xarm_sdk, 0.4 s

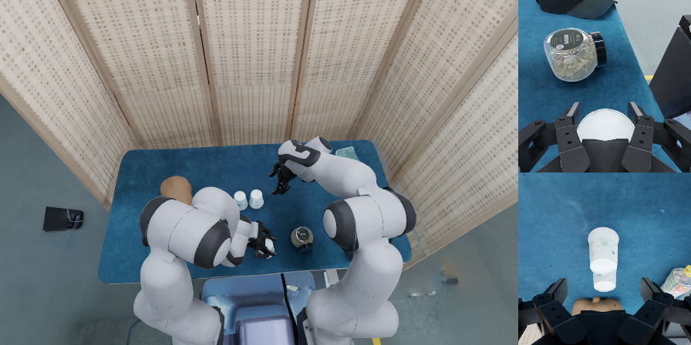R 546 -47 164, -6 57 -82, -100 -9 0, 85. L 296 -50 60, -6 -76 -64, -100 7 0, 54. Camera -111 25 1256, 55 -1 -84, 0 -100 1
right.set_servo_cartesian([545.6, -47.4, 164.3, 179.8, 35.0, -84.8])
right.set_gripper_position(848)
left.set_servo_cartesian([296.1, -49.7, 60.3, 180.0, -49.9, -94.1])
left.set_gripper_position(536)

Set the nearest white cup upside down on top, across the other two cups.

right.set_servo_cartesian([545.6, -47.5, 164.3, 179.8, 35.0, -84.7])
right.set_gripper_position(847)
left.set_servo_cartesian([294.9, -48.8, 73.3, 179.9, -49.9, -94.1])
left.set_gripper_position(460)
